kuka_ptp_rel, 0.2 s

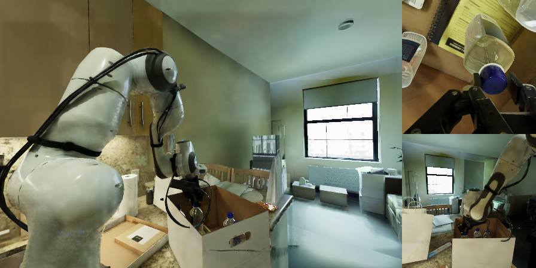R joints 8 20 7 -131 -21 167 29, 574 162 212, 27 2 -96, -9 100 0, 37. Camera -80 -375 574, 80 60 0, 60 -80 -2

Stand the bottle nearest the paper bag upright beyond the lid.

PTP_REL {A1 -0.12, A2 0.00, A3 0.11, A4 0.00, A5 -0.08, A6 -0.02, A7 0.05}
GRIP(36.3)
